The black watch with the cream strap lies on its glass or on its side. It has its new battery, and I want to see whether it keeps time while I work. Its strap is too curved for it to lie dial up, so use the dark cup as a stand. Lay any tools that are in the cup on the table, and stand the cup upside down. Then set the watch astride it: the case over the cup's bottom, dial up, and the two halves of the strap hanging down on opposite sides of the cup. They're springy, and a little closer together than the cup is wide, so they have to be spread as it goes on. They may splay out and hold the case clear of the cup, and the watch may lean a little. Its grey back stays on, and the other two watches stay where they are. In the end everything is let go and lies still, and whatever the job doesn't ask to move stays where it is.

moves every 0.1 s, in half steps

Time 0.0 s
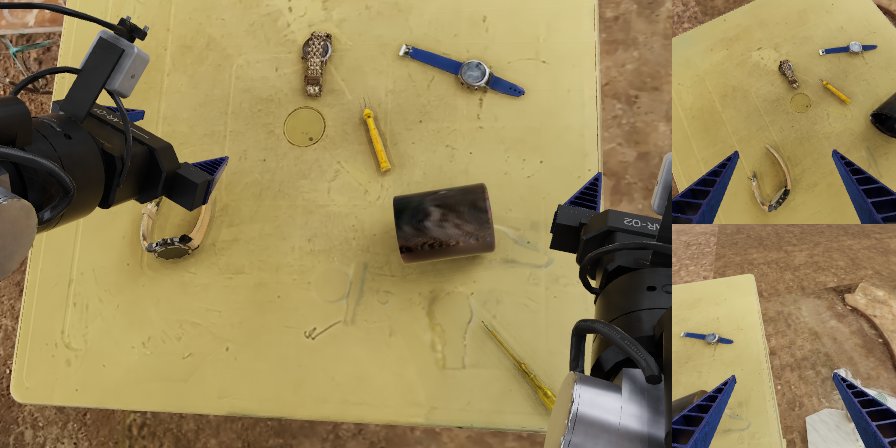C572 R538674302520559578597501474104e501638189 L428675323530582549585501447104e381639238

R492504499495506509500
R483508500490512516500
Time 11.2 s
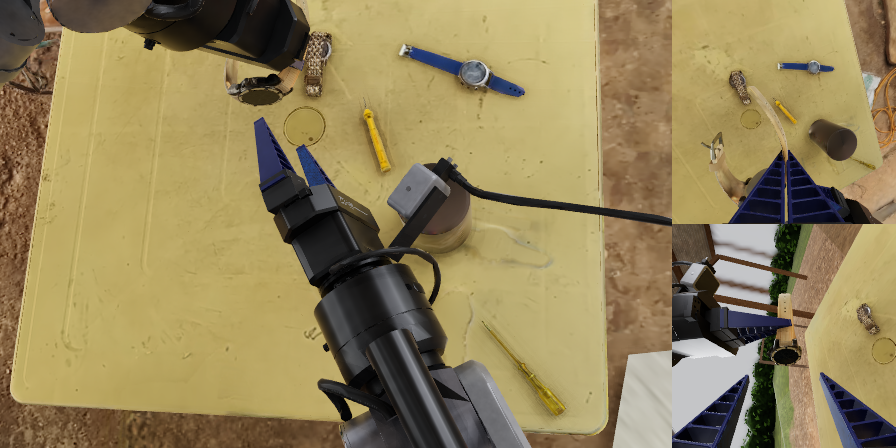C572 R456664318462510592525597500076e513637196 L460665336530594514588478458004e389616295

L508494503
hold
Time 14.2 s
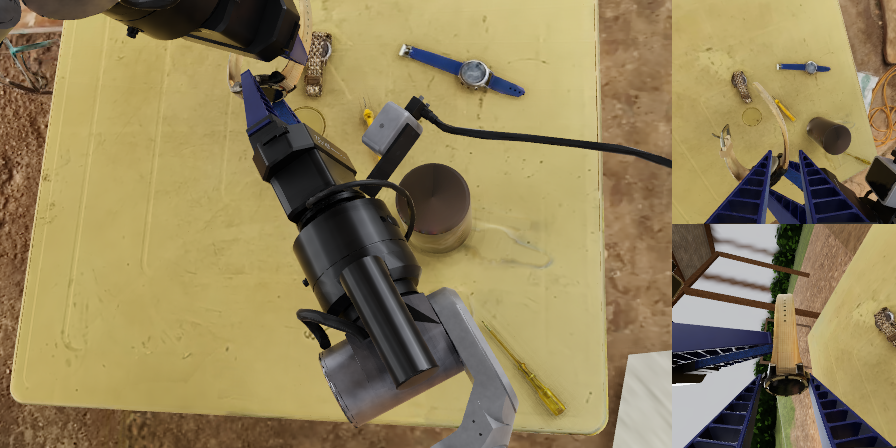C572 R450665332461509592524597501049e509637211 L458658335530595513588478458031e386611298

L467388484
R511490493490502505490 L476402491e469438533
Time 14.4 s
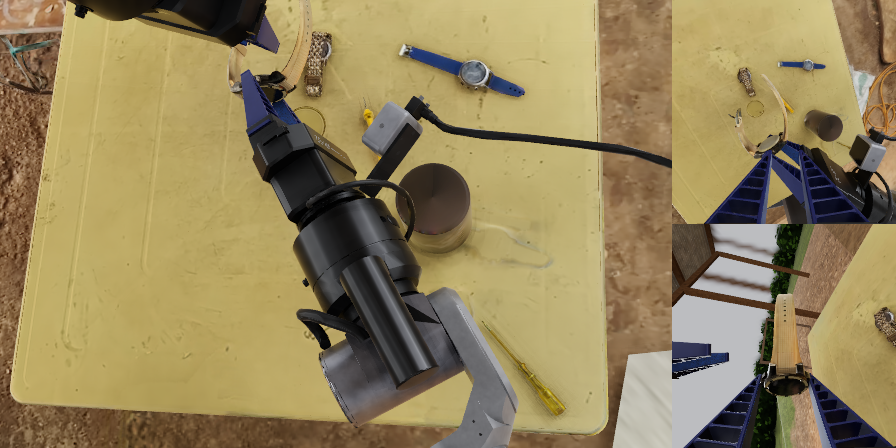C572 R450665331461510591524597499049e509637210 L455647333530594513588478458031e383607301

R522478487480504510490 L485434495e468440529
R540452478466508518490 L491472495
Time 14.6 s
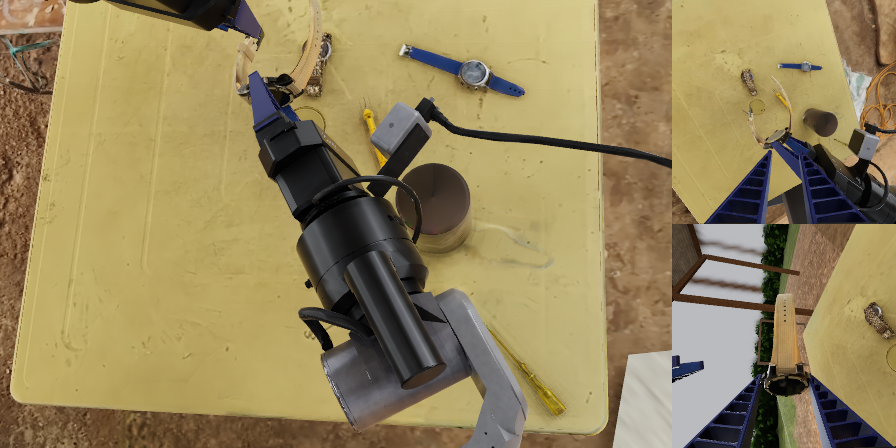C572 R453663329462519591520597488049e511637207 L454642333530594514588478458031e380602303

R553436472454510526490 L499492496
R565426468449512530490 L499502496e484472509
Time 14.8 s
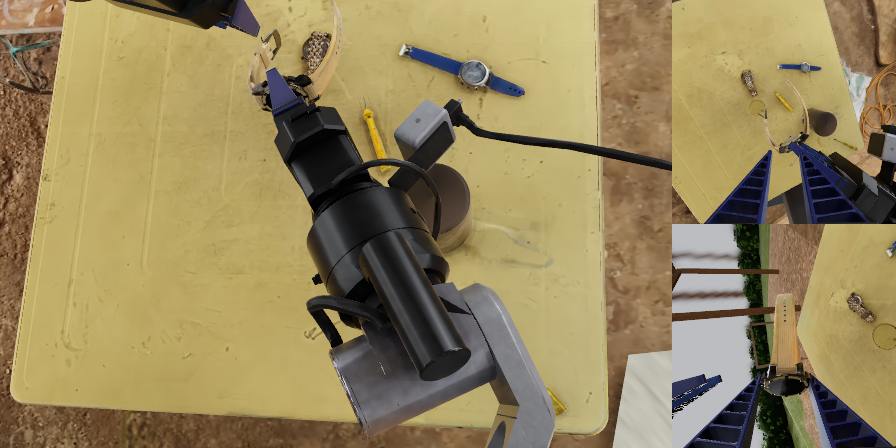C572 R459658326463532587509594468049e513637204 L454641333531594514588478458031e380601304

R570430466442512530490 Le479464512
R567452467445512529490
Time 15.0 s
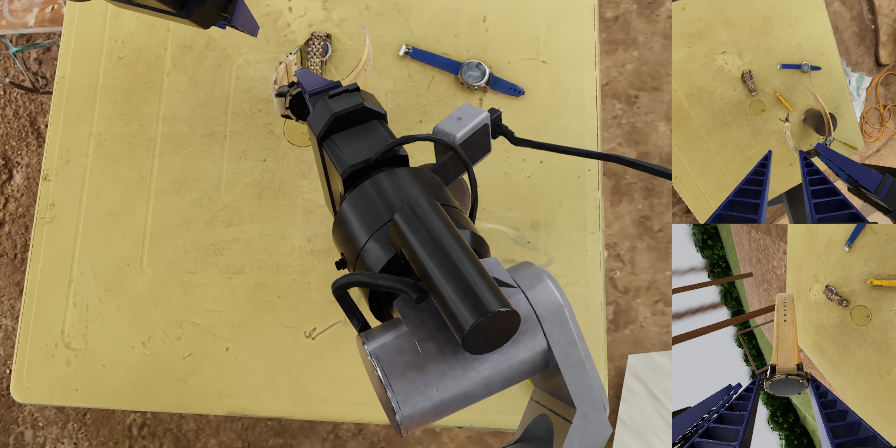C572 R465653321462547579496585448049e516635206 L454641333530594514588478458031e378598305

R566468471448512526490
R567490467444512526490 Le484468509
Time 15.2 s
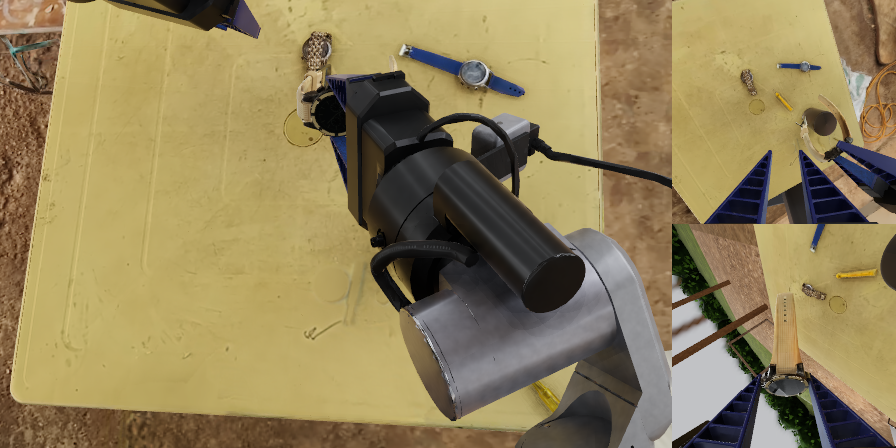C572 R472651317459559569486571431049e520633210 L454641332530594514588478458031e378597305

R571494468443514528490 Le481460510
R575514468440514530490
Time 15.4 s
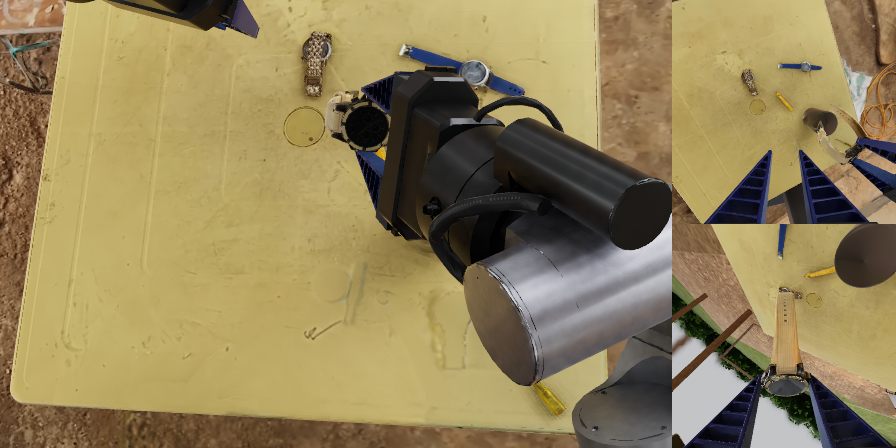C572 R478652313455568557475552418049e525630214 L453641333530594514588478458031e376595305

R575526468439514529490
R570534470441514528490
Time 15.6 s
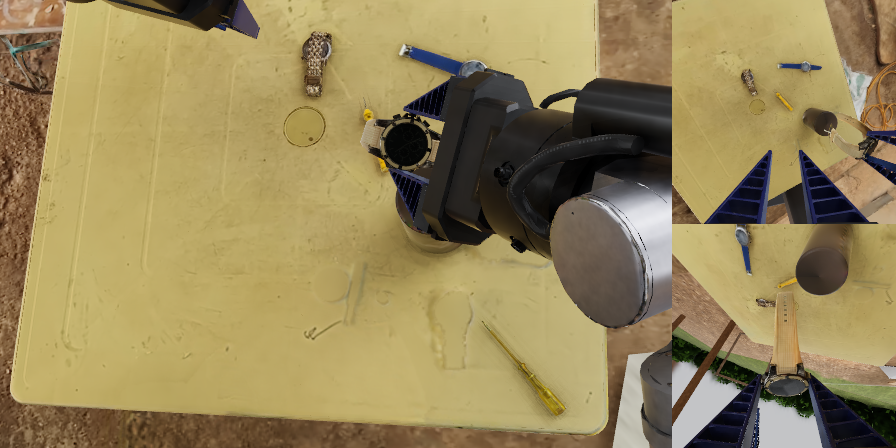C572 R485655309449575543467529410049e528627218 L453641332530594514588478458031e376594306

R563536472448512526490 Le488466509
R548530479461510520490 Le488464509
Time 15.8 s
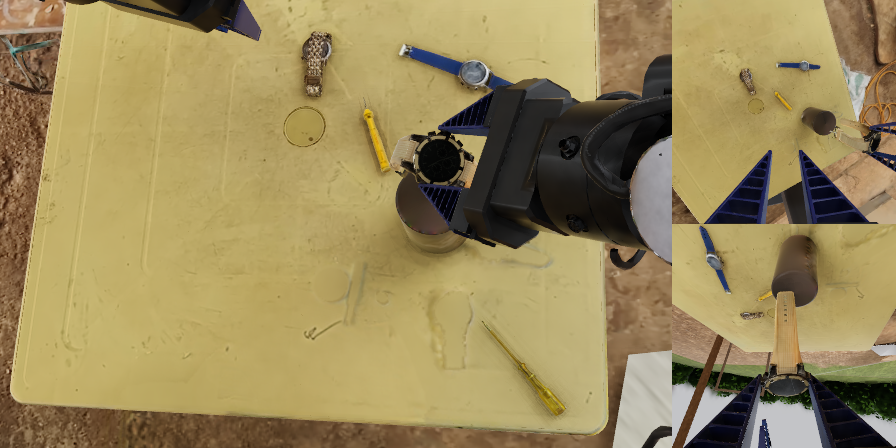C572 R491659306444576532462510408049e531625221 L454641332530594514588478458031e375592306

R535520485472508513490
R517508493487504508490e517484511
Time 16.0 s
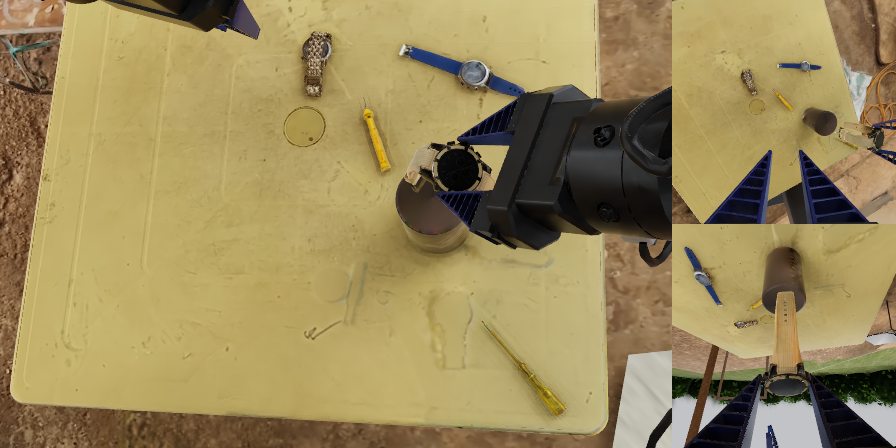C572 R494660305441576526460501408049e532623223 L454641332530594514588478458031e374591306

R508500501e514490503
hold
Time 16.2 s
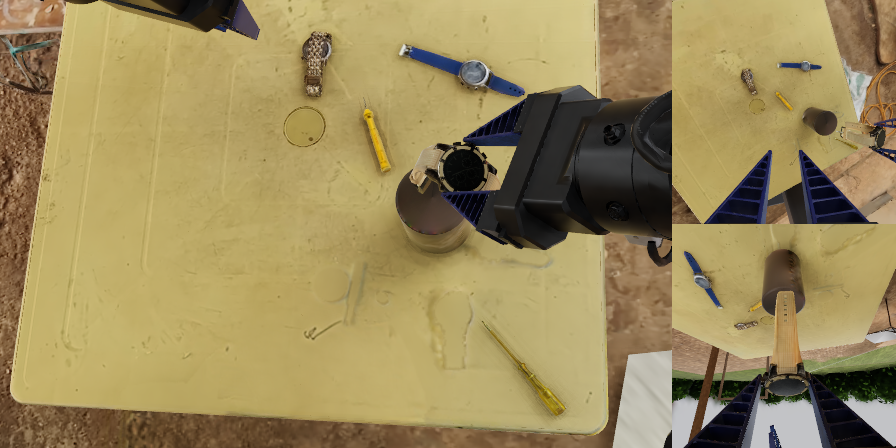C572 R495660305441576526460500408049e533622223 L453641332530594514588478458031e374591306

hold
hold
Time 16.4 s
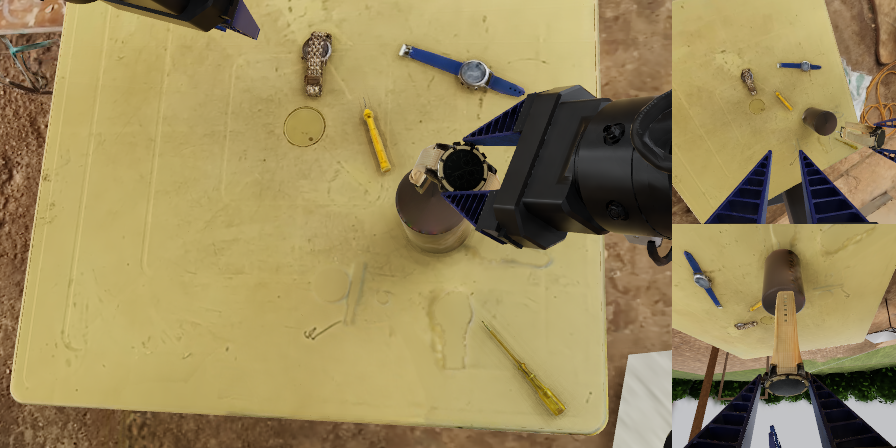C572 R494660305441576526460500408049e533622223 L453641332530594514588478458031e374590306

hold
hold
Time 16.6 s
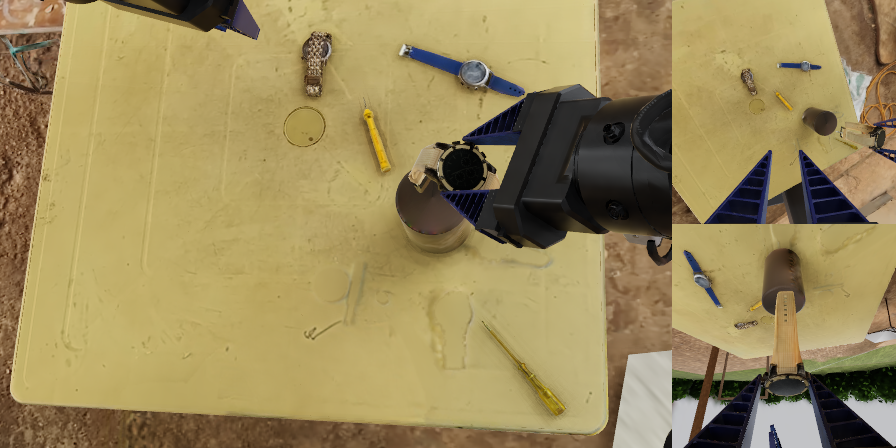C572 R494660305441576526460500408049e533622223 L454641332530594514588478458031e374590306

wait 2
R500510500
R500522500
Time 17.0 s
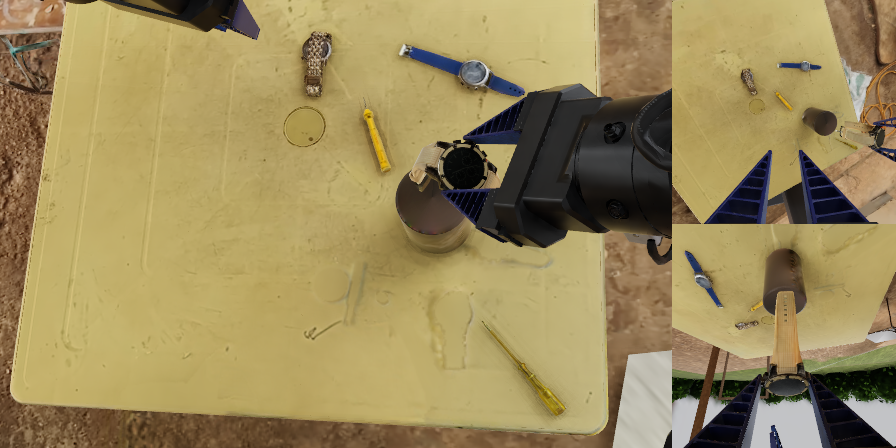C572 R495661305441576526460500409049e533622223 L454641332530594514588478458031e374590306

R500544500
R498558499
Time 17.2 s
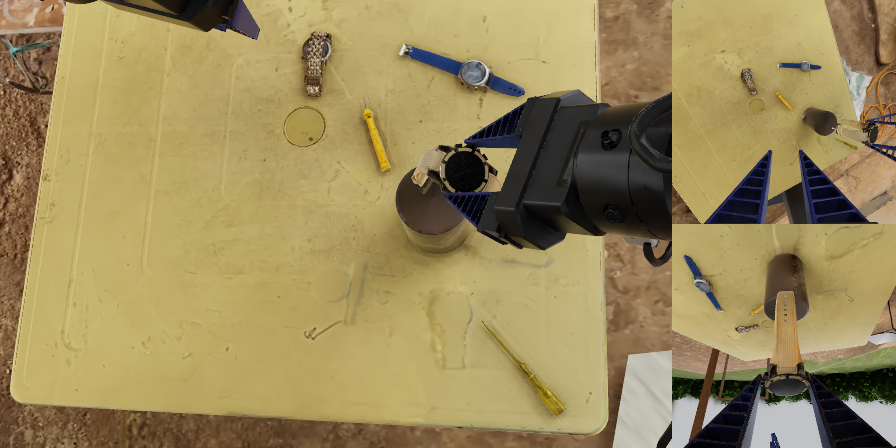C572 R495666306441576527460501408049e532623223 L454641332530594514588478458031e374590306

R486550503
R476536508
